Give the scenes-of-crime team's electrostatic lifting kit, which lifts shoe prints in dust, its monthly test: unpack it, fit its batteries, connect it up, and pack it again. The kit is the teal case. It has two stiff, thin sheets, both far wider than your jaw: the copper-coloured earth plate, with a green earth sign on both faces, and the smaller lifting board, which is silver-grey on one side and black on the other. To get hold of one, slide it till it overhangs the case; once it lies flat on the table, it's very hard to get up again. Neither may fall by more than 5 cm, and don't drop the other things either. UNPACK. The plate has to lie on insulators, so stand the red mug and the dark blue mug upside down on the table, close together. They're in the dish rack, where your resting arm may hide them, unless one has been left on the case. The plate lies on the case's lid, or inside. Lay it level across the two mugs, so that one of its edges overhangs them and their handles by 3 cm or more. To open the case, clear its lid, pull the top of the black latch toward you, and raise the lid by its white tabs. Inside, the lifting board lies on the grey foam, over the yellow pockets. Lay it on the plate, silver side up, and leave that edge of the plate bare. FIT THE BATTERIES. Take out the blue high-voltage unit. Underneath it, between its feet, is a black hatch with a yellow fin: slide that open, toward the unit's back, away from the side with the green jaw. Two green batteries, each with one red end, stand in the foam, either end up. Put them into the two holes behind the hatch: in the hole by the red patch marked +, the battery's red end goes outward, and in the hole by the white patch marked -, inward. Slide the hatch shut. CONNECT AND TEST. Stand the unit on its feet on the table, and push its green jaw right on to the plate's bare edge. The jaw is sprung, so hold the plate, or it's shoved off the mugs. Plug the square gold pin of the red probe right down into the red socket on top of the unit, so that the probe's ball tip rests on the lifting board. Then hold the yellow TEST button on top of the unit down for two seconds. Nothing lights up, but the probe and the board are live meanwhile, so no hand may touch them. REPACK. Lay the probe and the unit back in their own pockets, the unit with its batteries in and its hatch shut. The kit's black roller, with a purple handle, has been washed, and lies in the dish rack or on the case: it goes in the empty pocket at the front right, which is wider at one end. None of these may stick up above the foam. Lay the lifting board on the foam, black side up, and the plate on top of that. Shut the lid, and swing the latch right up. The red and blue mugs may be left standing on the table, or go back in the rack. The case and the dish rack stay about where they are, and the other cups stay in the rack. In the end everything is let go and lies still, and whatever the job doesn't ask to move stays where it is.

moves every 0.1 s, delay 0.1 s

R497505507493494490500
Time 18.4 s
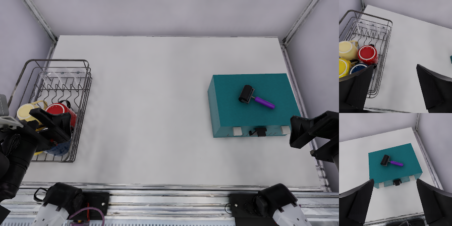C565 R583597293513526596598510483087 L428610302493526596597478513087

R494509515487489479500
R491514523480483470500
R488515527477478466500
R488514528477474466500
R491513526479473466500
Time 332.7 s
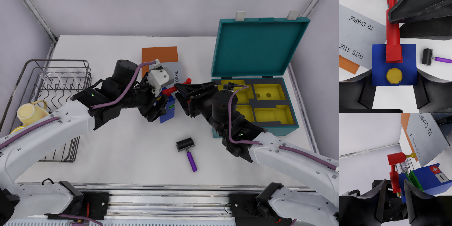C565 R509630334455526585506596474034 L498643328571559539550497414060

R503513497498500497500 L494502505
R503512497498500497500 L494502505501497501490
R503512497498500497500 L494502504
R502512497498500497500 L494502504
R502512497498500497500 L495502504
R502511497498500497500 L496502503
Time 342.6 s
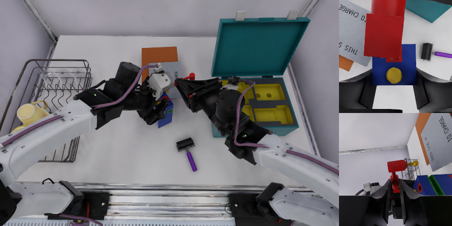C565 R510621335456515589507599487017 L496647325568564535550495413060

L502494505
R500498500 L502495504
R500497500 L501496503
R500497500 L500499502
R500497500
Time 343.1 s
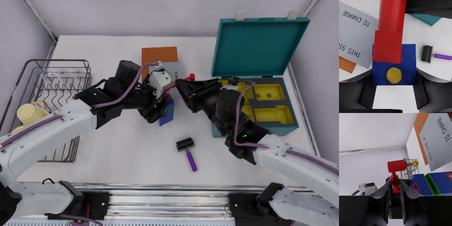C565 R510621335457516589508599486017 L497645327569562537549496413060

R500498500 L499502501
R500497500 L499502500
R500498500 L499502500
R500498500 L499502500
R499498499 L499502500
R500498500 L499502500
R500498500 L499502501
R500498500 L499502500
R499498499 L499502501
R510499488
R522500476
R532509473494501497490
R536514476489501493490
R536532491476504486490 L507476512505489491490
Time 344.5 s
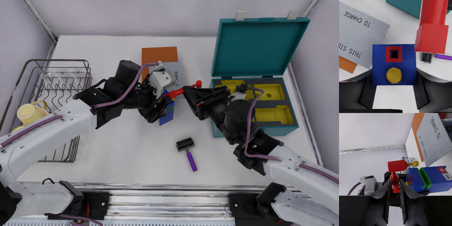C565 R517621328457515589507599487017 L497645327569562537549497413060

R535555498464505480490 L514451525511479482490
R537563497455506479490 L521431534514470471490
R541556490453507481490 L524416539515465463490
R547547479451509485490 L524412539513464456490
R550541471450510487490 L521414538510464452490
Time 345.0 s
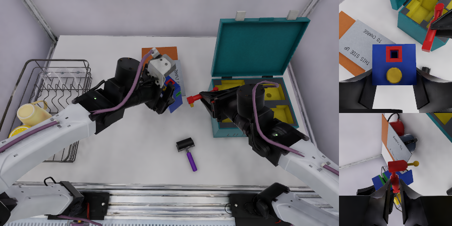C565 R532634329471553580523585452017 L504631334568543559567494426060

R551534468449513490490 L518416533507467448490
R550528466448515493490 L516417529506469445490
R547522470451517496490 L514421524504473442490
R543518474454518498490 L512427521502475441490
R539516483459517500490 L508433515501479439490
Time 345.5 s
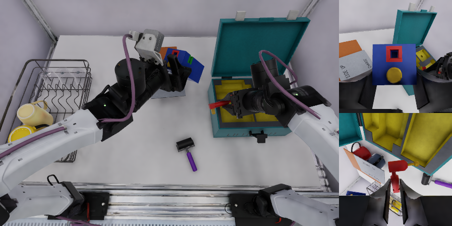C565 R551642327490588546517547413017 L512608341557506582576459450060

R535514491464517501490 L504436510500481438490
R528516497470515501490 L499441503500484436490
R522518499475512501490 L496448498499486435490
R512524493477508501490 L492465490496489434490
R507528490478506501490 L489482484494491434490
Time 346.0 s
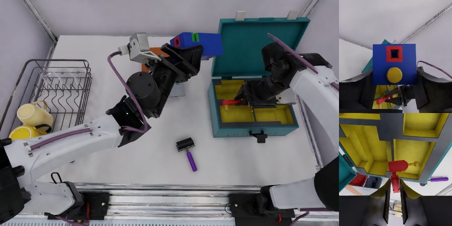C565 R563649331496599516501517401017 L518594342534480592546419465060

R502520487483504501490 L486516475490494440490
R501509487487504501490 L485547469486496447490
R501498488492503500490 L485568470484497462490
R501495488493503500490 L487574474485498473490
R501495488493503500490 L488566479488498483490
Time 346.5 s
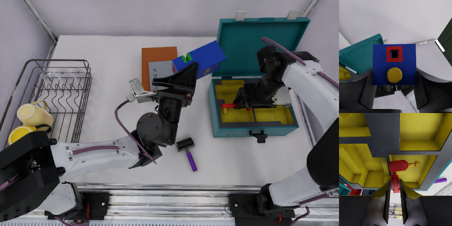C565 R564656331495600506499506400016 L518605331517479596498402480060

R501495488493503500490 L489559482490499489490
R501496489493503500490 L492554484491500495490
R501499489494503500490 L494552485492501499490
R501501490494502500490 L496551487493501503490
R501503492496501500490 L497551489493501505490
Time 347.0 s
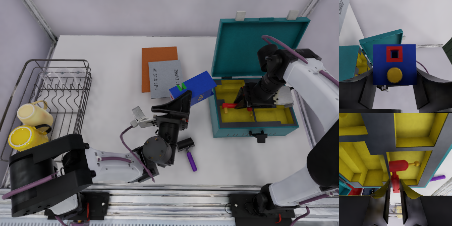C565 R564655330495600503497503400016 L516626324516490598493401491060

R500502496 L497550490494501507490
R500501499 L497549490494501507490
L495536493495501505490
L494524495497500502490
L493514498
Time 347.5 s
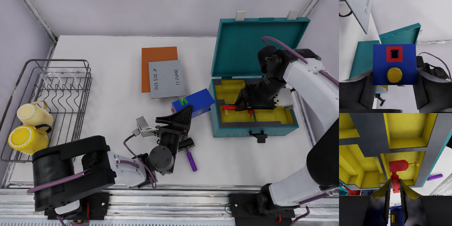C565 R564655328495600500496500400016 L517640320519497598503400496060

L493511499
L493512499
L493512499
L494511499
L496508499
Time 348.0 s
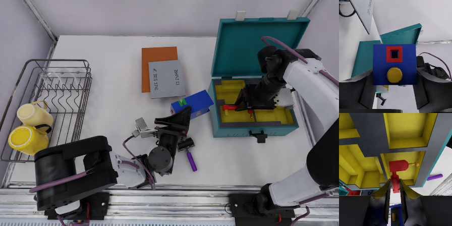C565 R564655328495600500496500400016 L517641320518497598503400497060

L498503500
hold
hold
hold
hold
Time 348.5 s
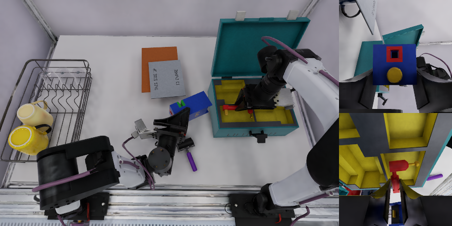C565 R564655328495600500496500400016 L516643320518498598502400498060

hold
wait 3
R500505499498500500490
R500509498496500500490
R500509498496500500490
R500510498496500500490
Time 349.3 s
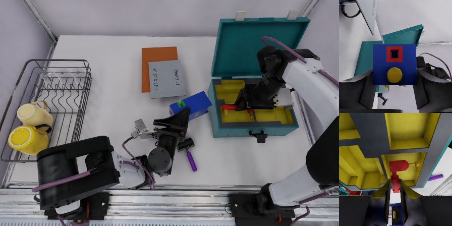C565 R564656329495600499496499400016 L516643320518498598502400498060

R500508498497500500490
R500508498497500500490
R499509498496500500490
R499510498495500500490
R499510498496500500490
